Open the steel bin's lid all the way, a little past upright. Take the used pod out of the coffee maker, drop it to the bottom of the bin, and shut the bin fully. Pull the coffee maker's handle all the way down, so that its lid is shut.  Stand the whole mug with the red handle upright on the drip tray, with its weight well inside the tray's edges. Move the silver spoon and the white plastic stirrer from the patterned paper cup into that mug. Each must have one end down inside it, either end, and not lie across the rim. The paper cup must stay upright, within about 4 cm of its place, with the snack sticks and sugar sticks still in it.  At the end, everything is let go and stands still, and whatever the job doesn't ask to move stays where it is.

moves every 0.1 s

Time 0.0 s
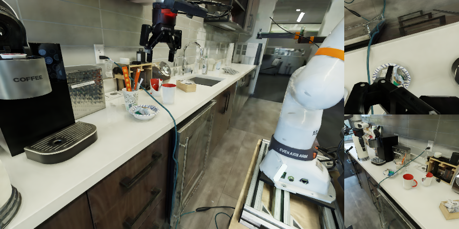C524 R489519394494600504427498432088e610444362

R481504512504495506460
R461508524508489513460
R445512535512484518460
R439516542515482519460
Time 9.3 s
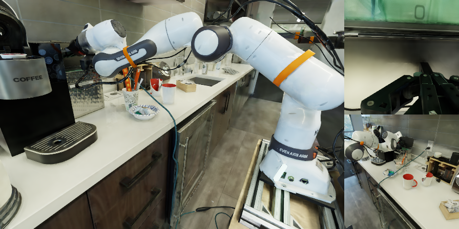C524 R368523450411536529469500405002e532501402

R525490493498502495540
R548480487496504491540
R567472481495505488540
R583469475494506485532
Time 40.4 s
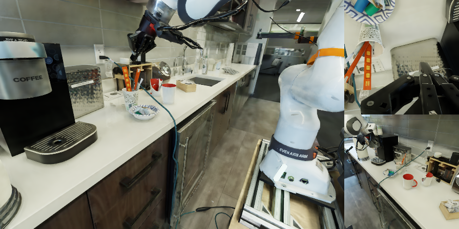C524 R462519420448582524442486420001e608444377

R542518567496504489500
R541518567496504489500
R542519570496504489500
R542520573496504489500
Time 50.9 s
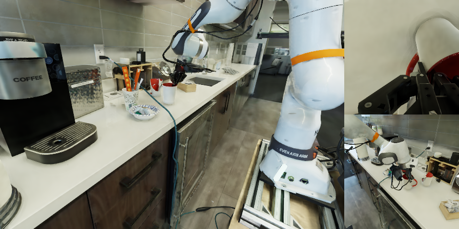C524 R504564504474594522427496431008e575453398

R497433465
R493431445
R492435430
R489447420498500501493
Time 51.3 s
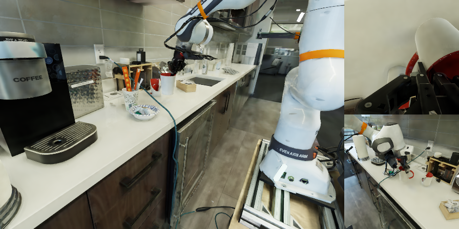C524 R500545492473594523428496431005e588447391

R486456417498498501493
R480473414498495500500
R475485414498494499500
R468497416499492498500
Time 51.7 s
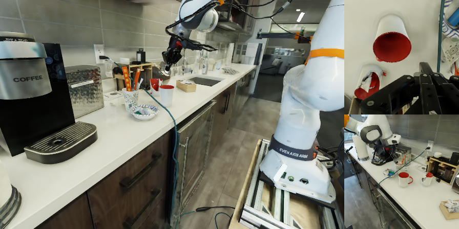C524 R491534468469593519433494426000e601444384

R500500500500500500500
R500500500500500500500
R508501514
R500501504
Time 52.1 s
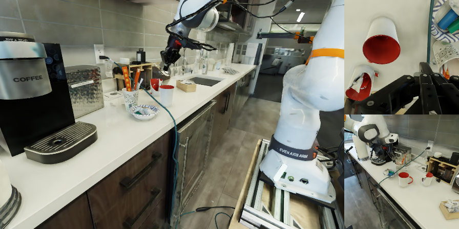C524 R491534465469593519435493425000e603444383

R496501499
R496501499
R504511516500497499540
R512521533500494499540
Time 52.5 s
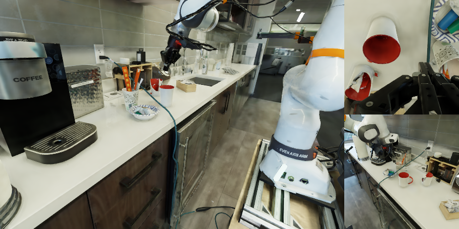C524 R491534466468593518436493423009e602444383

R520530550500492499537
R523536561500491498528
R521540564501491498518
R516542565502490498509
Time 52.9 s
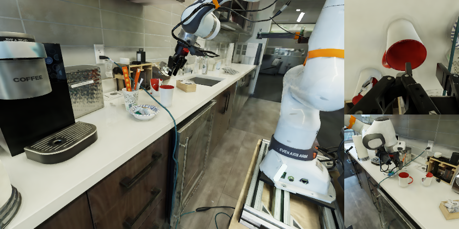C524 R500543480466593513444491418041e597445387

R506545555503493497500
R497547545503496497500
R488549533503498497500
R483549526502499497500
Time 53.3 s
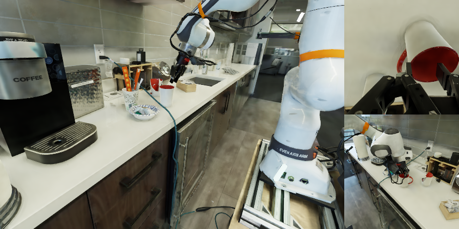C524 R501556490466593511449492415041e584448392

R483542521502500498500
R485535518502501498500
R488525515
R491517513
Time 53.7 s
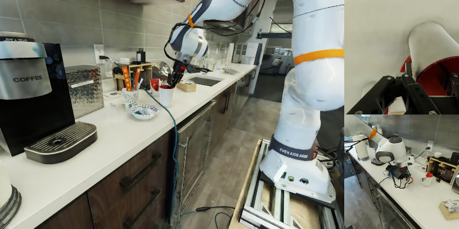C524 R498566492468594511449493415041e575452396

R494509511
R496504510
R497502509
R497502508
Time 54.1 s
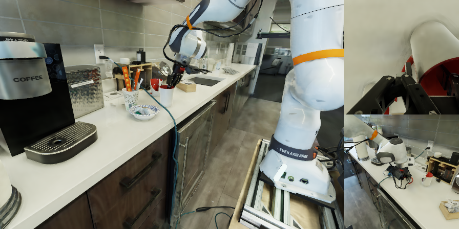C524 R498567493468594512448493415041e574453396

R496502507
R497503506
R498503504
R499503503
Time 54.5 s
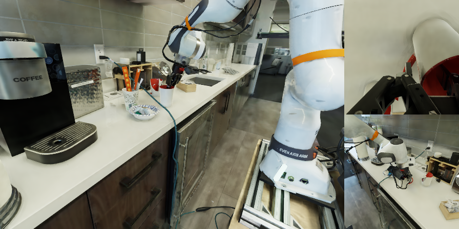C524 R497567495468594513448494415041e573454397

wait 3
R500498499
R500498499
R500499498
R500499498
R501499498
R501499498
R501499498
R501499498
R501499498
R501499498
R501499498
R501499498
hold
hold
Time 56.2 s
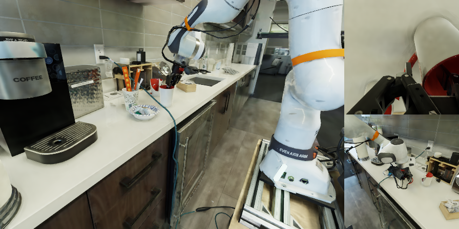C524 R497567495468594513448494415041e572454397

R501500498
R501501498
hold
hold
hold
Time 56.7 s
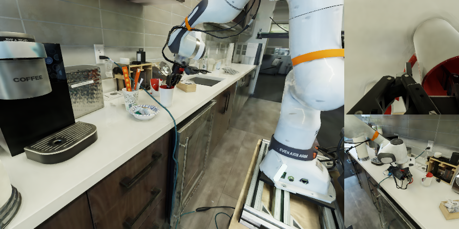C524 R497568495468594513448494415041e572454397

hold
hold
R500499500500500500460
R500499500500500500460
R500500500500500500463
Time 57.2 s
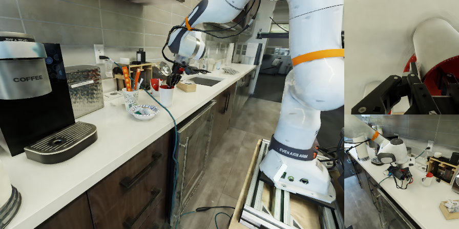C524 R497568495468594513448494415023e572454397

R500500500500500500473
R500500500500500500483
R500501500500500500493
R500501500500500500493
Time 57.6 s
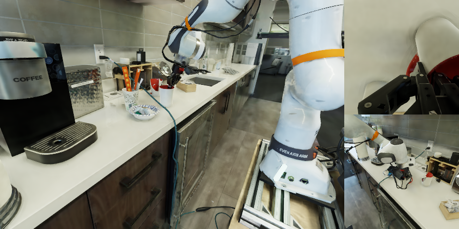C524 R497567495468594513448494415009e573454397

R500501500500500500493
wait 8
R499481498
R497462496
R497442481
R497426465
R498421449
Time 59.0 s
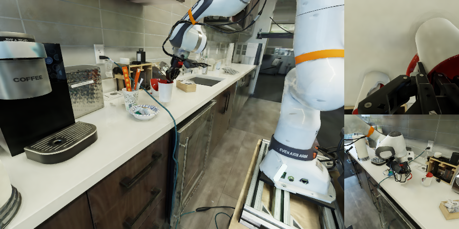C524 R495556491469594515448496415009e579450393

R501424438
R497438429
R491451424
R479467419
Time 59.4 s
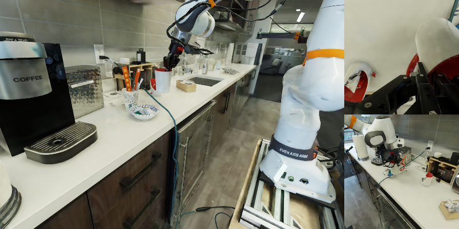C524 R491539471468594513449495414009e596445386

R469479416
R462489419
R458494423
R454497430
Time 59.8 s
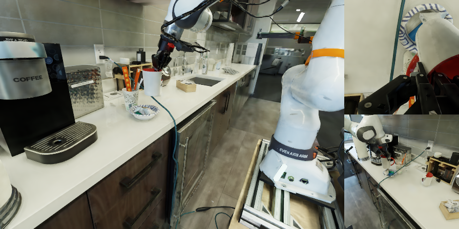C524 R479537444468594511450493414009e600444381

R450498436
R443500442
R437503447502502501493
R428507452502502501493
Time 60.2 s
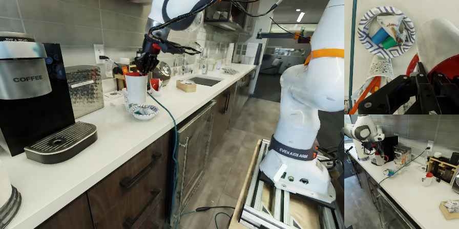C524 R466539421468594510450493414009e595444379

R421510455503502501493
R415512458503503501493
R412514460502503501493
R414514463502503501493
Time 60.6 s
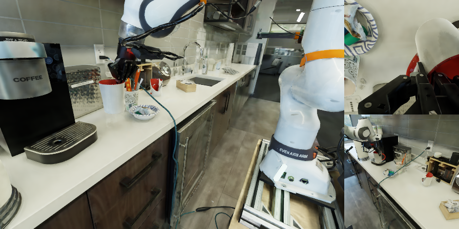C524 R447544404469594511450493414009e579448378

R417514465502502501493
R427515469503502501493
R437516471503503500493
R451513478503503500493
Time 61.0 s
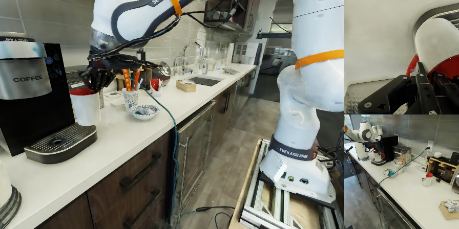C524 R429551391468594511450492414009e564454377

R462510484502503500493
R472504492502502500493
R479500498503502500493
R484496503503502500493
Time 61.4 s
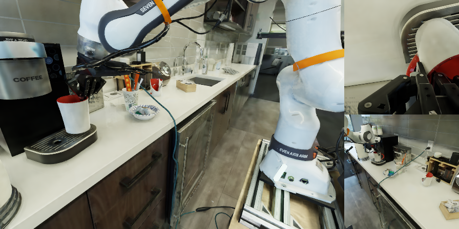C524 R423555386467594510450492414009e558458376

R488494505503502500493
R490493505503502499493
R492493505503502499493
R492494505503502499493
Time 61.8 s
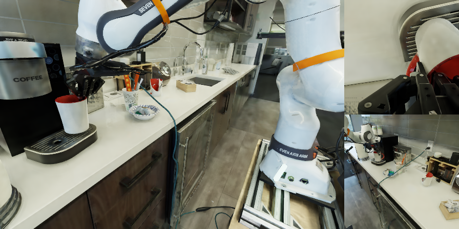C524 R422555387467594511450492414009e557459376

R492494505503502499493
R493495504502502499493
R495497504
R497499504
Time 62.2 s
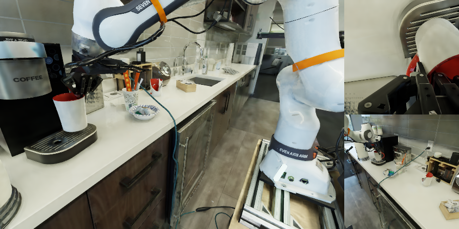C524 R421553387468594513449494414009e556459376

R499501503
hold
hold
hold
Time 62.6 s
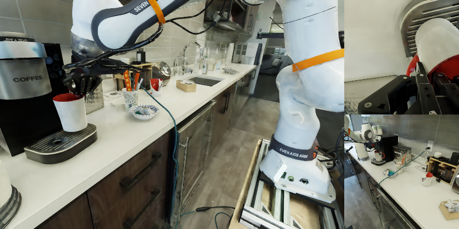C524 R420554388469594513448495415009e555460376

R502499499
R502499500
R503501500
R505504500
R505504500
R506507500500500501493
R507509500
R506508500
R504508499
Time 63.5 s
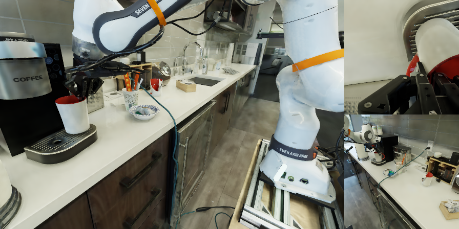C524 R422556388470594514448496415009e555460376

R502508499
R501507499500499503493
R500505499500499503493
R500504499500499503493
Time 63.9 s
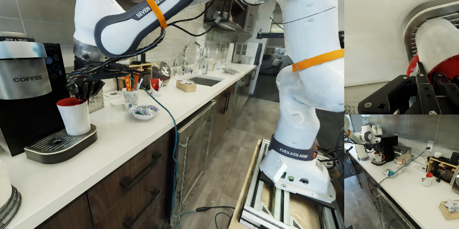C524 R422557388470594514448496415009e555460376

R499502499499500503493
R500502499499500503493
R500502499499500503493
R500502499
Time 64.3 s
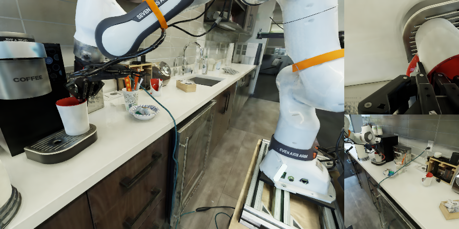C524 R421557388468594514448495415009e555460376

R502502499
R503502499
R504502499
R504502500
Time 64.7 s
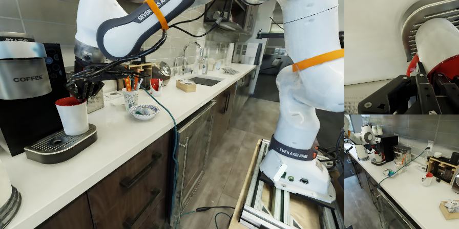C524 R421557388467593513448494415009e556460376

R504502500
R503502500
R503502500
R502502500
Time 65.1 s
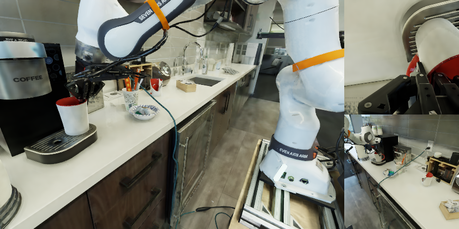C524 R422557388467593513448494415009e556459376

R502502500
R501502500
R501502500500500499514
R501502500500500499514
R501502500500500499514
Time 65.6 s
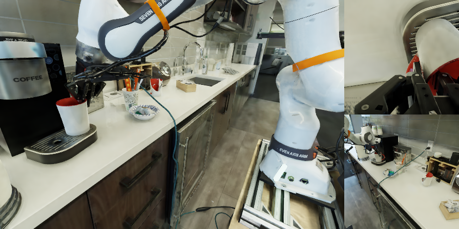C524 R422558388467594513448494415021e556459376

R500500500500500500505
R498498500
R498497500
R498497500
R498497500
R498498500
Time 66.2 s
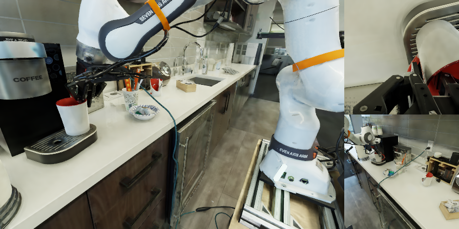C524 R423558388468594513448494415023e556459376

R498498500
R498499500
R503484499
R508470497
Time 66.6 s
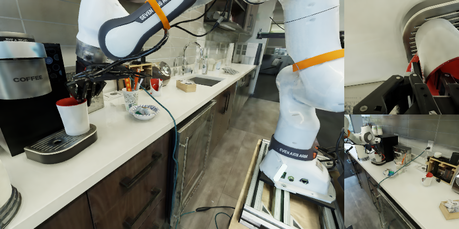C524 R422556388467593513448494415023e557459376

R518465509500500503500
R527466520499501505500
R539476538499502508500
R546485552498502511500
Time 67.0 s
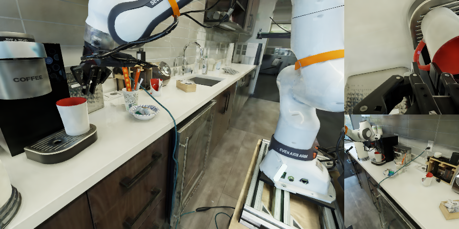C524 R427546395461591514446490416023e565454377

R550491559498502514500
R553493561498502515500
R553492559498502516500
R553491556498502516500
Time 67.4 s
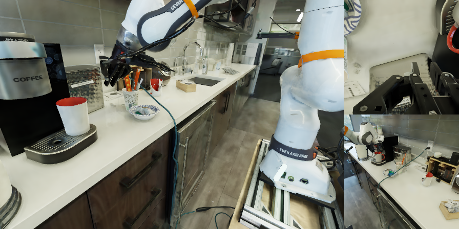C524 R439543415449585513445479419023e577449380

R551490556499502516500
R540492540500501512500
R536492538501501511500
R528494529502500509500
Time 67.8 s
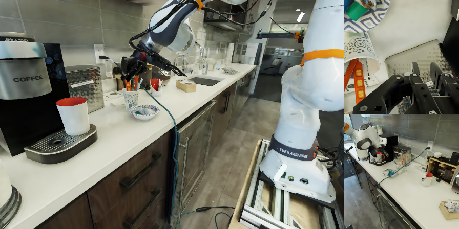C524 R450540429438578512446470421023e585446380

R529494537502501509500
R524496531503501507500
R528496540502501508500
R522497530502501507500
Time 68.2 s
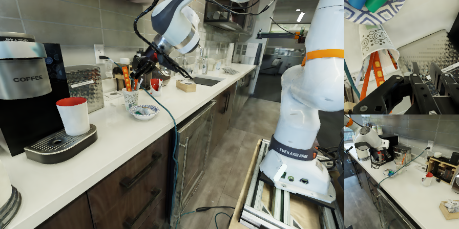C524 R457539440433573513447465423023e588445381

R523498538502500507500
R523498543502500506500
R521501546502499505500
R519503548501499503500
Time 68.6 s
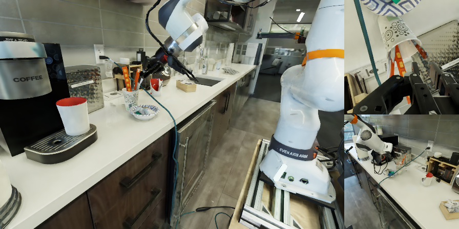C524 R465540452429569515448462424023e589445382

R515504544
R511506540
R506507531
R502508524
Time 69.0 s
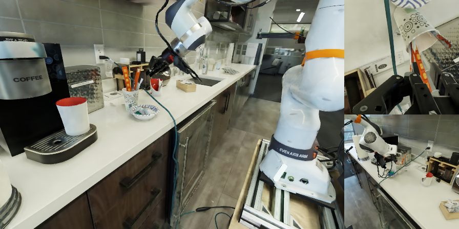C524 R470540462428568514448461424023e590446384

R498507516
R496506511
R496505508
R497504507
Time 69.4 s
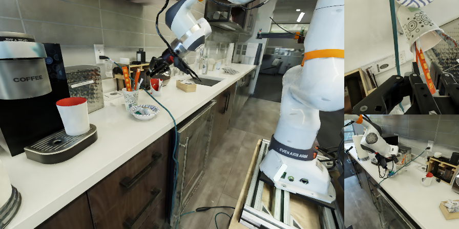C524 R470541463428568514448461424023e588446385

R497504507
R497503507
R498503507
R499503506
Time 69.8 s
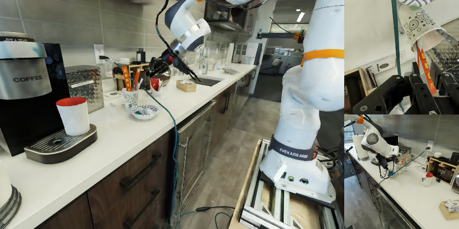C524 R469542465428568515449462423023e587446385

R499502503
hold
hold
hold
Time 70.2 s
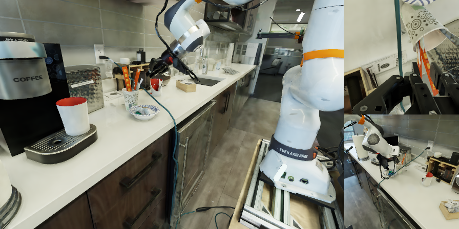C524 R469542466428568515449462423023e586446386

R501499499
R501499499
R501499499
R501499499
R501499499
R501499499
R501499499
R501499499
R501499499
R501499499
R501499499
R501499499
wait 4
R501501498
R501501498
R495506500
R489511501
R484516503
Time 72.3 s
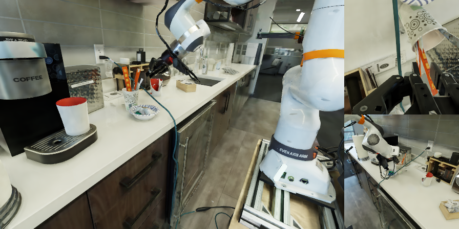C524 R469542465427567514449461423023e586447386

R479520505
R476520507
R475519508
R478516508
